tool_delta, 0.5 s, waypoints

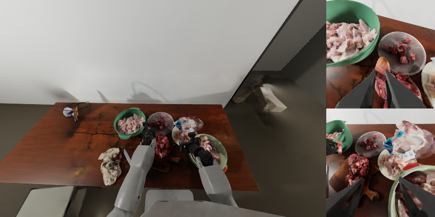R 159 739 287, -30 66 69, 95 16 26, 89. L -127 787 399, -16 69 71, 96 -6 27, 21. Base. Camera 922, 0 77 63, 100 1 0

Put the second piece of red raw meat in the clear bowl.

R421398500534473465499 L528573565481489529495 B500500500
